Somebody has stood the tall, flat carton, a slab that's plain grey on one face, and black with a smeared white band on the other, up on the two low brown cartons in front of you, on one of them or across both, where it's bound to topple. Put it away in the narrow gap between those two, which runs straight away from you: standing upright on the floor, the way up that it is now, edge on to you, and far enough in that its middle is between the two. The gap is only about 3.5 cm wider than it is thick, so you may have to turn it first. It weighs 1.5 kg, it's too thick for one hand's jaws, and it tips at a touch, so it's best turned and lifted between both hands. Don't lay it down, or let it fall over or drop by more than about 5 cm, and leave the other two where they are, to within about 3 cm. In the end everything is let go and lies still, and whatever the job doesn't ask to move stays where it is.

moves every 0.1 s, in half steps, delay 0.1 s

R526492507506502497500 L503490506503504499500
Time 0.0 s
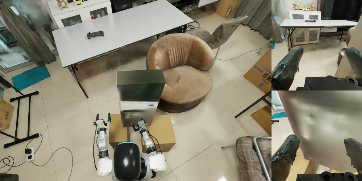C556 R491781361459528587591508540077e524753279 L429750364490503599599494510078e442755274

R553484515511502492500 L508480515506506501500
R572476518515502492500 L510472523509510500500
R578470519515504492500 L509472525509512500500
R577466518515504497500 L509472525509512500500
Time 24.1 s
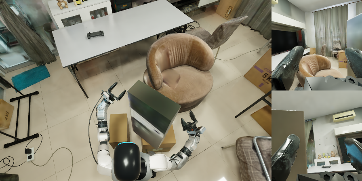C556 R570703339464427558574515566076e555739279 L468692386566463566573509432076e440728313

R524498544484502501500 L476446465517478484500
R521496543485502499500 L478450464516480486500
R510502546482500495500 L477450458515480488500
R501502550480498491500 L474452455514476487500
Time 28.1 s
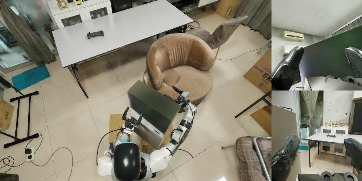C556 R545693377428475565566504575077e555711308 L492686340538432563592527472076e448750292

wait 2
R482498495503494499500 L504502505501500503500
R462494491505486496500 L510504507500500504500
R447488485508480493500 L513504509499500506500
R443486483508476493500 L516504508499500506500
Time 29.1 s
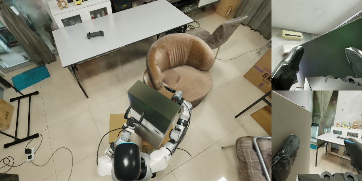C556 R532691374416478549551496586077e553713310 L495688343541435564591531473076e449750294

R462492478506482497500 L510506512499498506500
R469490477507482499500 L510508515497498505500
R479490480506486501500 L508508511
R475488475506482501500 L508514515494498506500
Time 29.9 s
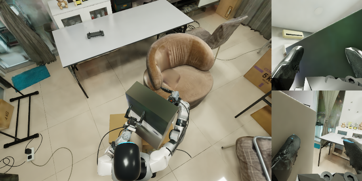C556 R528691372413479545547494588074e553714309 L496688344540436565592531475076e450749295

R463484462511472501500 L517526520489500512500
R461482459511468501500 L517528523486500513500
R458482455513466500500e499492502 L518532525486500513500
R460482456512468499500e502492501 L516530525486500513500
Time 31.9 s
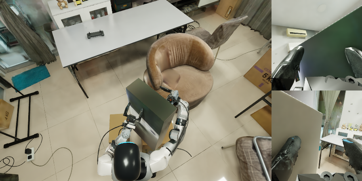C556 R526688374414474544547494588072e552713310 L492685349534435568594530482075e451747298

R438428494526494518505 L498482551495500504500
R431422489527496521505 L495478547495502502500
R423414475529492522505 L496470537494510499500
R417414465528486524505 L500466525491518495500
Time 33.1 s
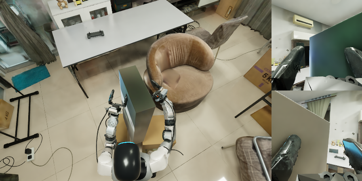C556 R509677378432448551561498579072e544723313 L469675364525443578596508475074e449740306

R422472425524468501505 L543478462510538503500
R427478432523470499505 L549482463509536505500
R428484435522470498505 L553486465511536506500
R428488435522470496505 L550488465511536506500
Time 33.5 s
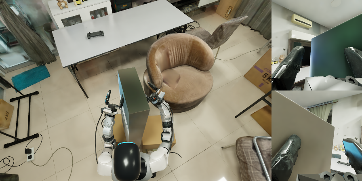C556 R506677374433442547559498581072e543727312 L465675362527442577595503470074e448741306

R432488439520472492505 L556484466510532507500
R433488442518472491505 L556484466511532508500
R434494445518474491505 L557484465511532508500
R433498447515474492505 L557486465511532508500
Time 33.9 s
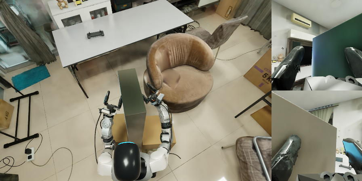C556 R504678371434439544558497582072e542729311 L462677362527442577595501467074e447742304

R437500448515474492505 L562484465511530508500
R439500452515474490505 L563484466514530507500
R441496453515474490505 L564480464516530508500
R443494454515474490505 L566476465516530508500
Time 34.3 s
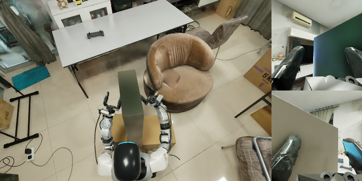C556 R503679370435438543558497582072e541730311 L461679362527443578595500467074e447743303

R444492457515474490505 L568472466515530510500
R444490457515476490505 L568472466515530510500
R445492458513476489505 L570474467512530511500
R445490458515476490505 L568474466512530511500
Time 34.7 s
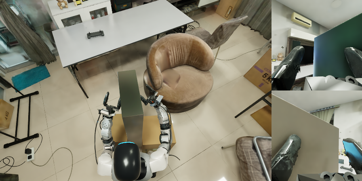C556 R503679370435437542557496582072e541730311 L461679362527442577594500467074e447744302

R445490458515476490505 L568474466512530511500
R445490458515476490505 L568472466515530510500
R444490457513476489505 L568472466515530510500
R444490457513476489505 L568472466515530510500
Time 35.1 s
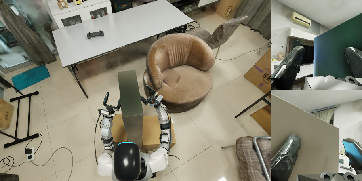C556 R503679370435437542557496582072e541730311 L461679362527443577594500467074e447744302

R444490457512476490505 L568472466513530509500
R445490458512476490505 L568472466513530509500
R446492456512476490505 L570472467515530510500
R446492456512476490505 L572472466515530510500
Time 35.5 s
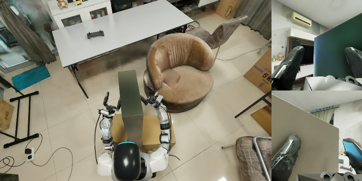C556 R503679370435437543558496582072e541731310 L461679362527443577594500467074e447744302

R449494455512476490505 L572472466515530510500
R449494455512476490505 L573472464515530510500
R449496455512476490505 L573474464515530510500
R450496453512476490505 L573474464515532510500
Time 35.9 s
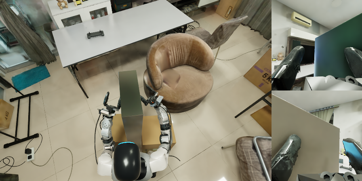C556 R503680370435437543558496581072e541731310 L461679362527443577594500467074e447744302

R450494453512476490505 L574472462518532509500
R450494453512476490505 L574472462518532509500
R451510456514476491505 L573488464518530509500
R449526459514476491505 L571506465515528510500
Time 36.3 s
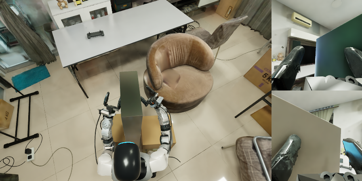C556 R504681369435437543558496581072e541732309 L461680362527442577594500467074e447744301

R446520460515476490505 L571500465515528510500
R445518462513478489505 L568496466515528510500
R446518460513476489505 L568492466518530509500
R445520462513476489505 L566496465518528509500
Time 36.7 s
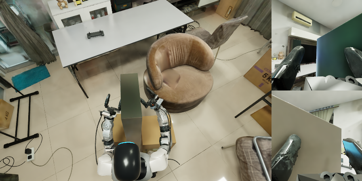C556 R504687368435437543558496582073e540735307 L462686363527443577595500468074e448747297

R446512465513476489505 L565486467518528509500
R446508465512478490500 L566480465518528509500
R446508465512478490500 L566478465518528509500
R446512465512478490500 L566482465518528509500
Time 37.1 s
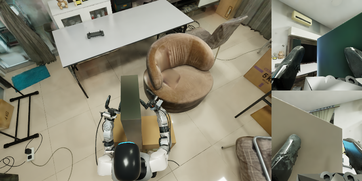C556 R504690368435437542557495582073e540736306 L461690363527443578595501468074e448749295

R446512465510478489500 L565482467516528508500
R446512465510478489500 L565482467516528508500
R446508465513478489500 L565480467518528509500
R446502465513478489500 L565474467519528508500
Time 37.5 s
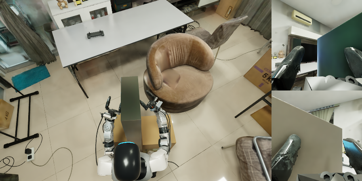C556 R503693368435437542557496582073e539737305 L461693363527443578595501468074e448750293

R446498465512478490500 L566468465519528508500
R446494465510476489500 L566464465519528508500
R446494465512476490500 L566464465516528508500
R446494465510476489500 L565464467516528508500
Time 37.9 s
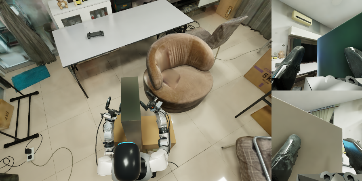C556 R504694368435437542558495582073e539738305 L461694363527443578595501468074e448751292

R446492465512476490500 L566464465516528508500
R446490465512478490500 L564464464519528508500
R446492465512478490500 L564464464519528508500
R448522466505480487500 L565492467511528510500
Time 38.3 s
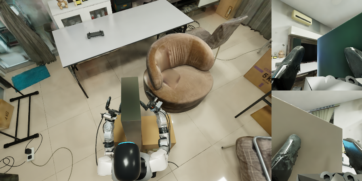C556 R504694368435437542558495582073e539738305 L461694363527443578595501468074e448751292

R448552466500484482500 L568522470501530514500
R448544466501482485500 L567514472504530514500
R445542467502484483500 L567514472504532514500
R447550467502484483500 L567520472504534514500
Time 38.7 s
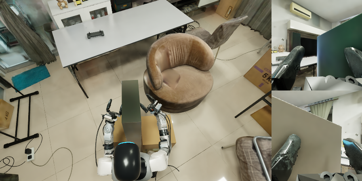C556 R504704368433443548559498580073e540741301 L462703363529451582594501467074e447753287

R446568469497486480500 L568540475498534512500
R448542470501484485500 L569514473504532509500
R447536467503484486500 L569510473507534508500
R447542467501484485500 L569516473506536510500
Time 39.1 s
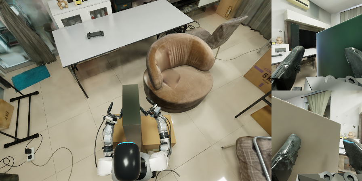C556 R504716368431453555563499578073e540743297 L462715364533461586594502465074e446754283

R447562472497486480500 L569536477499538511500
R447536472501484485500 L569512476505536507500
R447530472502484488500 L569508476506534506500
R447534472500486487500 L570514474506534506500
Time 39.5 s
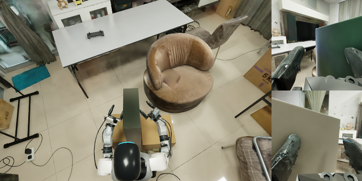C556 R504728368430464561566500575073e541745294 L462727365537472588592502462074e445755280

R446552474498488483500 L570532478500536509500
R446530474501484489500 L570510478505534507500
R445524475503484490500 L570506478506534506500
R445526475501484489500 L572512479506534506500
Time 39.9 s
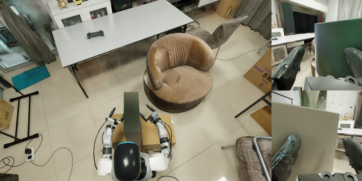C556 R504740368430477567569501573073e541746291 L462738365540482590591502460074e444755278

R442544476497488485500 L573532482501534507500
R442522476503484490500 L574508480505534503500
R440516477504484493500 L573506482505532503500
R436520480502484492500 L574510485504532505500
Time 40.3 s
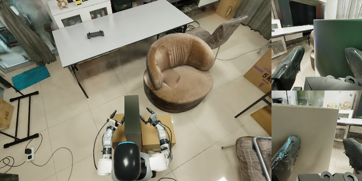C556 R504751367431491572572499569073e541746290 L462750365542493590591502458074e443755277

R433536481498486487500 L577528487501532507500
R435514482503482495500 L577506487505532503500
R432510482502482496500 L580502490505532503500
R426512486502484496500 L581504493505532503500
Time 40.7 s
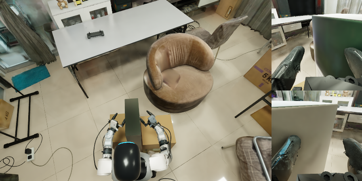C556 R505763367434506575575498566073e540747289 L462763365543506590590503457074e443755277

R421524487499484493500 L582518496502532505500
R416534487496484491500 L583528497497528505500
R411530489498484492500 L586524500497526505500
R408514490499484497500 L587508503501526503500
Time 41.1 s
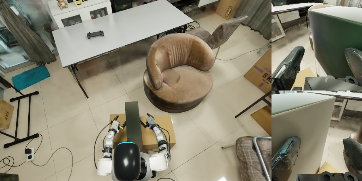C556 R505777367442523578579495561073e538747290 L462777365543521588589505456074e443754279

R404512492499484497500 L590506505502526501500
R401508495501484498500 L596504508502526501500
R399490494506480506500 L596486506506528497500
R398482496507478508500 L596476506510528494500
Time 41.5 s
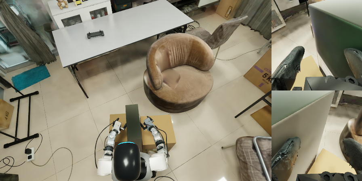C556 R506789367452539578583491556073e535748291 L462789365538536585590509457074e444754283

R396476499509480509500 L596472510511526492500
R397466502512478511500 L597462513515528490500
R403464496510476515500 L596458506514528487500
R404464492510476515500 L592458501512528486500
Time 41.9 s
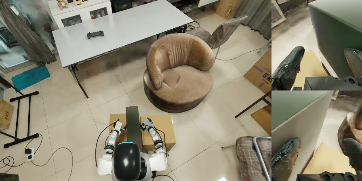C556 R506795367457545578584488553073e533748293 L462795365535542584590512457074e445753285

R405468488508476515500 L590464498509528487500
R408472485506476514500 L589468495507526486500
R410478482503476515500 L585472493506526485500
R414482479503476515500 L582476491505526487500
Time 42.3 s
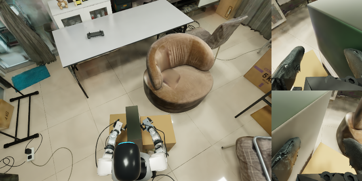C556 R506794367458545579584486552073e533748293 L462794365534542584589513457074e445753285

R417486477501476514500 L581480488503524486500
R420490476500476513500 L577484487502524488500
R419490478500476513500 L577484487502524488500
R419488478500476513500 L578484489502524488500
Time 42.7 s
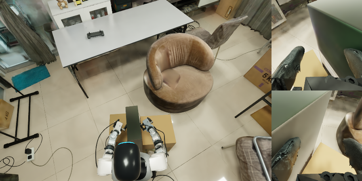C556 R506794367458545579584486552073e533748293 L462794364534542584590513457074e445753285

R419488478500476513500 L578482489502524488500
R419488478500476513500 L578484489502524488500
R419488478500476513500 L578482489502524488500
R419488478500476513500 L578482489502524488500
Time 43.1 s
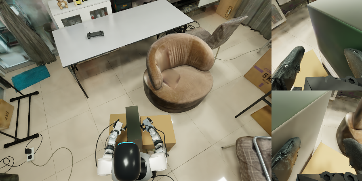C556 R506794367458545579584486552073e533748293 L462794364534542584589513457073e445753285

R419488478500476513500 L578482489502524488500
R419488478500476513500 L577482491502524488500
R418488479500476513500 L577482491502524488500
R406474484505474516500 L585470497507526483500
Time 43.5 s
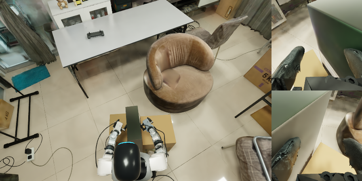C556 R506794367458545579584486552073e533748293 L462794364534542584589513457073e445753285

R396460492509472521500 L594458507512528481500
R394442500515472524500 L594442511515528481500
R391424506518472525500 L593428513517528480500
R392418504518472525500 L593422513519528481500
R394412503519470524500 L593416513519528481500
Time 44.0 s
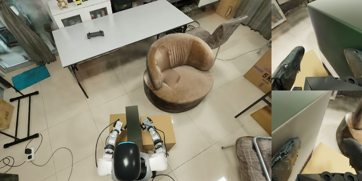C556 R506794367459546578584486553073e533748293 L462794365533543584589513457073e445753285

R395410506523470521500 L596412515523530483500
R393414505524468519500 L595414516524530485500
R393422505526468516500 L597422517524532488500
R393428505525468513500 L599428518524532488500
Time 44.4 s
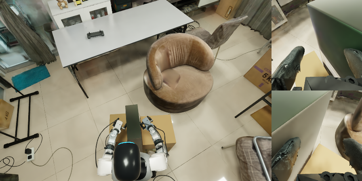C556 R506791368459546579583483553073e534748293 L462791366533543584589515457073e444753285

R394430507526466511500 L598430520523532490500
R392434506526466511500 L599432523525532491500
R392438506527466514500 L598436520526532489500
R391442506527466514500 L598438520526532489500
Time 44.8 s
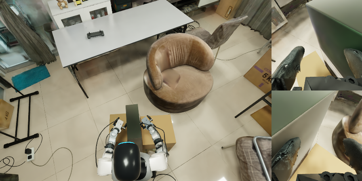C556 R506791370460547579579475555073e534747294 L462792368533544584587521455073e444752287

R391444506525468518500 L596440519527530487500
R389446505524470519500 L596442519525530486500
R390448503520470522500 L597442517525528484500
R391448501520470522500 L598442516523528483500
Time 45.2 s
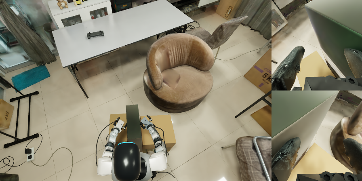C556 R506794370460547579577471556073e532746296 L462794368533544584586524454073e445751289

R388448497519470524500 L600444512521528482500
R387454492515470524500 L599452505518530483500
R387458488511468522500 L601456501516530483500
R387464483509468521500 L600460499511530483500
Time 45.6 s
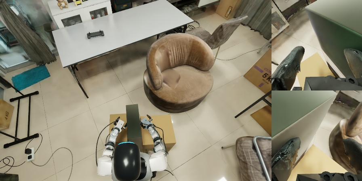C556 R506793372460544581578469555073e531746298 L463794369533541585586525455073e445751291

R389468480507468522500 L598466495508530484500
R388472477505470521500 L598470491506530485500
R389476475501470519500 L597474488504530484500
R389476475501470519500 L596474490506528485500
